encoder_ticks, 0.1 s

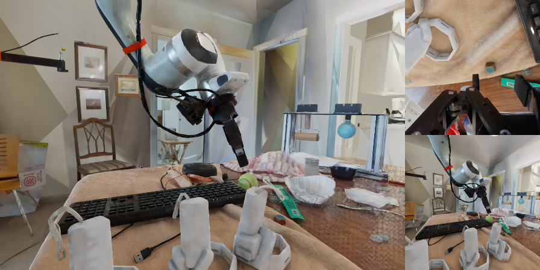R joints 44 24 -45 -121 -17 139 63, 589 -75 139, 5 -46 -89, 76 59 -27, 48. Camera 186 -389 246, 65 75 -9, 76 -65 2
2553,2323,1531,676,1854,3626,2769,48

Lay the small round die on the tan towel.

2396,2314,1625,707,1993,3652,2500,48
